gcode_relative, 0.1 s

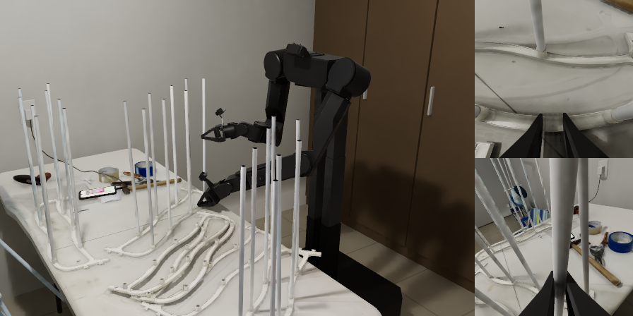R 359 -272 280, 83 -52 -19, -55 -81 -18, 11. L 435 -181 21, 49 -62 -62, -78 -63 1, 22. Camera 1376 1486 921, -53 -78 -34, -83 56 0

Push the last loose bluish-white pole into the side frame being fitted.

T1 G91 G1 X5.1 Y7.1 Z0.5 A-1.2 B0.9 C-0.3 S0.0
T2 G91 G1 X0.0 Y0.0 Z0.0 A-0.2 B0.1 C0.5 S23.1
